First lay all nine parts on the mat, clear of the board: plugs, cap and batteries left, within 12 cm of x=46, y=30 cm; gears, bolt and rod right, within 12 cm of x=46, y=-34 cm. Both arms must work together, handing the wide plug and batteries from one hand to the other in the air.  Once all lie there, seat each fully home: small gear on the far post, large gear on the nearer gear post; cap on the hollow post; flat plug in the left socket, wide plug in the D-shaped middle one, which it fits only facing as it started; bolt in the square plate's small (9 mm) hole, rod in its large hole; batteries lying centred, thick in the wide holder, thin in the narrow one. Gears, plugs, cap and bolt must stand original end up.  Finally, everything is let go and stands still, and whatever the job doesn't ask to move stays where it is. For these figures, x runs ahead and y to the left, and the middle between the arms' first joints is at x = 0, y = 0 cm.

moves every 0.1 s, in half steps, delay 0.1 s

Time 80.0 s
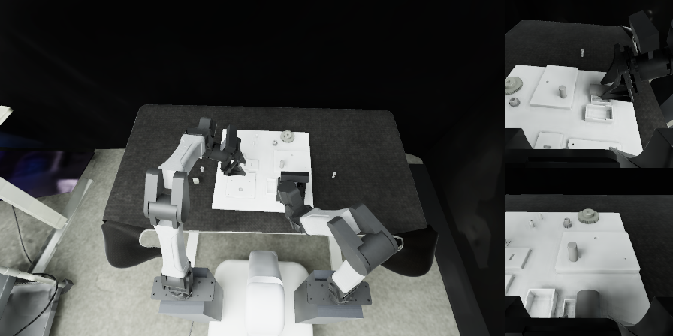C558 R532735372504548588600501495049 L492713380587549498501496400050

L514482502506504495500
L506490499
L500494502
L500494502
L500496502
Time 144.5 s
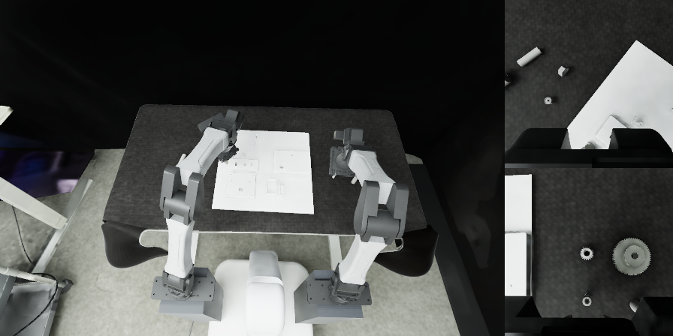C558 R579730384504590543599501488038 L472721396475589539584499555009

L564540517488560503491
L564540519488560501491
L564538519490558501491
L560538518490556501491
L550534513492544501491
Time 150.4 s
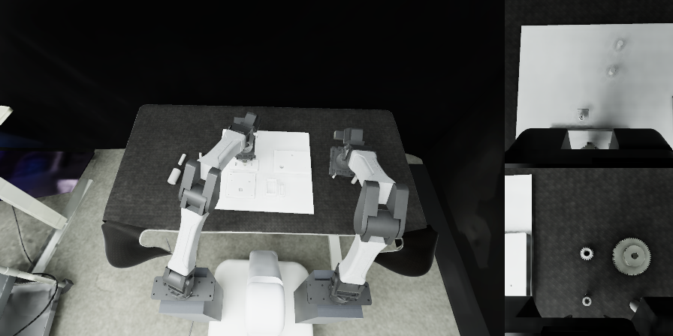C558 R579730384504590543599501488038 L490735403498591540600504495009

L503502506
L503504506
L501506506
L501508506
L500508504
L500508502
L500506502
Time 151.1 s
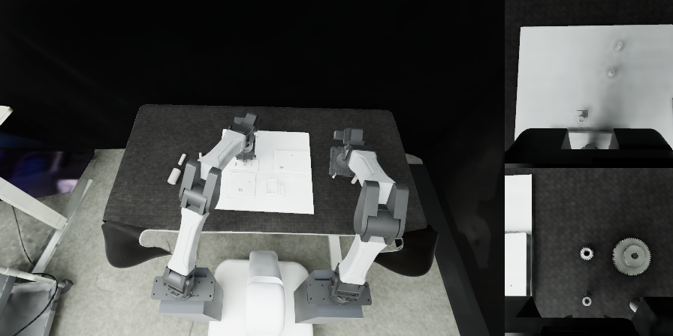C558 R579730384504590543599501488038 L490735403499591541600504495009

L500506502
L500508502
L500508502
L500506502
L500506500
L500506500
L500506500
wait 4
R499510512
R496516521 L498500498498500500491
R496520523 L498500498
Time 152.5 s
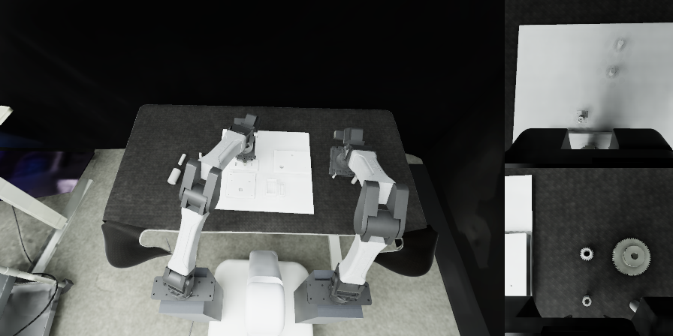C558 R579730384504590544599501488038 L490736403498591541600504495009

R496532519 L500502496
R495538513 L502500496
R495538513 L499498494
R495534511 L499500494496500500491
R495534509 L499500494
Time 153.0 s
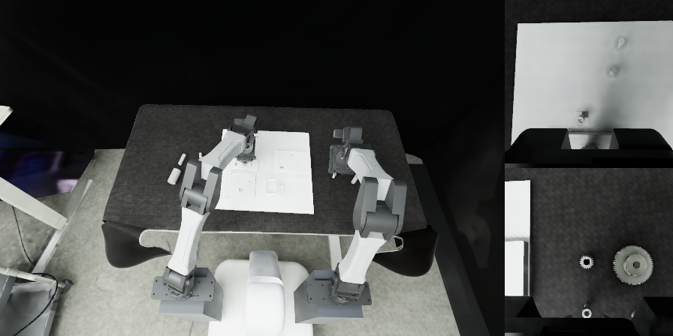C558 R579732387505590544599501488038 L490737403498591540600504495009

R495536509 L500500496
R494534505 L500500496
R494530501494498501500 L499502494
R494526499 L499504494
R494524499 L497504494
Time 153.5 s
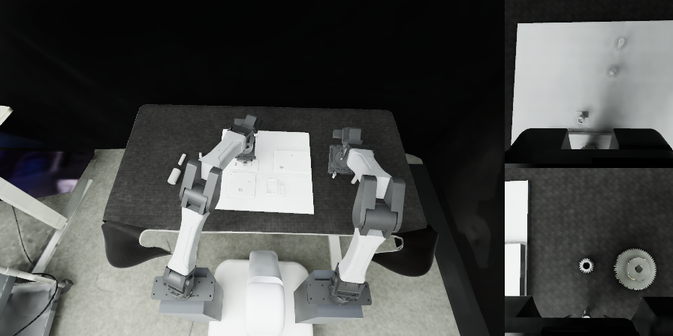C558 R579734389505589545599501488038 L490737403498591540600504495009

R494524499 L497504494
R494524499 L499504494
R494520499 L499504492
R496512500 L499504494
R498504500 L499502494
L499502494
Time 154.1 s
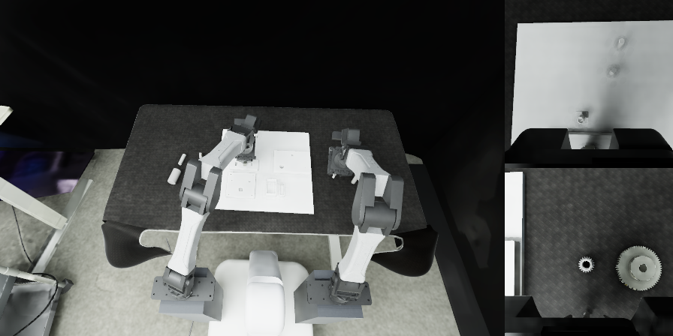C558 R579737388504590543599501488038 L490737403498591540600504495009

L499502494
L499502494
L499502494
L500502496
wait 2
R500500500500500500462 L500500500498500500522
R500500500500500500462 L500498500500500500522
R500500500500500500477 L500498500500500500520
R500500500500500500491 L508502499
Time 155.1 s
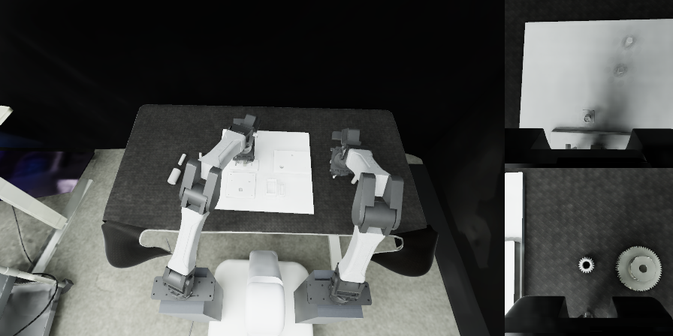C558 R579737389504590543599501488010 L488737403495592540600507497031

R500500500500500500491 L512500499
R500500500500500500491 L512500499
L512494499
L510490499
R502490500 L510482499
R506480497 L510476501
R506470499 L511460505
R506462501 L509444511508500497500
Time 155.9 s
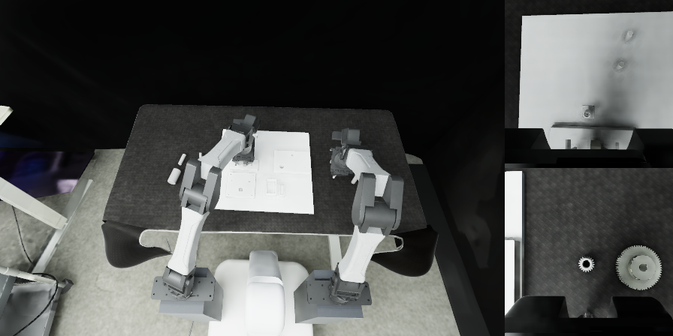C558 R579736388504591542599501488010 L488737401496593536600506496031

R492454505 L496434517510502495500
R478450502504496500491 L482432520511502495500
R464446502504492500491 L454434519513506495500
R450440503506486499491 L428430520515508494500
R454440505508486499491 L420426519516506496500
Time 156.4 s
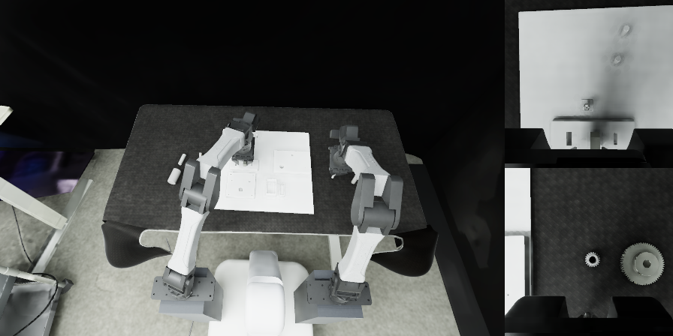C558 R576734387503592538600501491010 L488735399499595533600503493031

R446436504510486499491 L401426519516506502500
R438434501508484501491 L373426520519506508500
R452442501508488501491 L377428519520502514500
R448442504508486501491 L354428524520500520500
R468450501508492501491 L366430527523496524500
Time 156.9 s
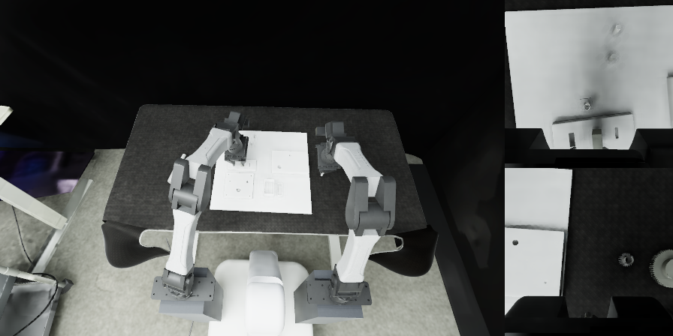C558 R564729387499593538600501502010 L483734399514594531598490485032

R482454502508496501491 L382432525523494524500
R464456500508492499491 L405436518520500514500
R439452497506486499491 L419442511519508508500
R417450497506480499491 L413442510519512504500
R438454501508486501491 L423440512518508502500
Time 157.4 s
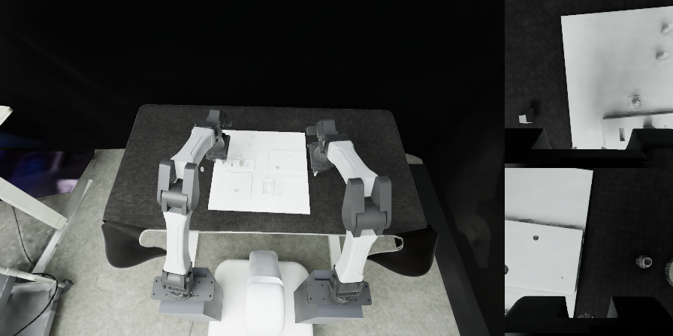C558 R556726386496593536600501510010 L463733400505594533599500486030

R444462500508488501491 L421440515518508502500
R437468495504488500491 L423442514518512502500
R425466494502486500491 L415444511518514500500
R439470497504488502491 L429444512518510500500
R439482497502488500491 L427448512520510502500
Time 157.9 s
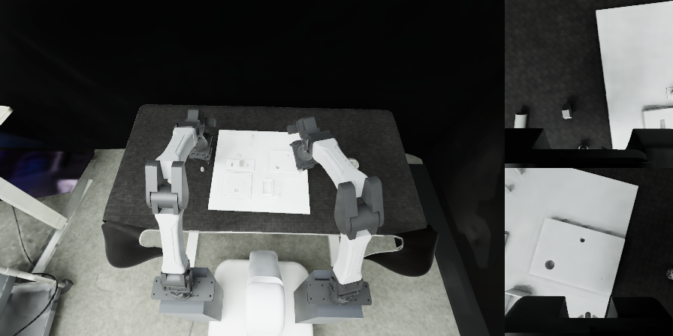C558 R541722385491592537597501523010 L448733400507594532599499483030

R437494491498486498491 L425452512520512502500
R425494494496486498491 L415456509518514502500
R441496492498488500491 L427454510518510502500
R441498492498488500491 L427462510519510504500
R437498493498488498491 L427472510517514504500
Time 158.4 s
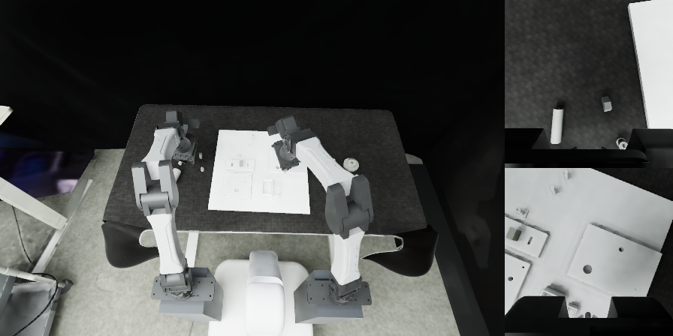C558 R527720384487593536594500534010 L434733400510593534598497479030

R425498494496484498491 L418482509514514502500
R441500492496488498491 L431480510515510504500
R439506493498488500491 L455480511513508505500
R435510491496486500491 L481480510511506505500
R425516492496484498491 L491482511509506505500
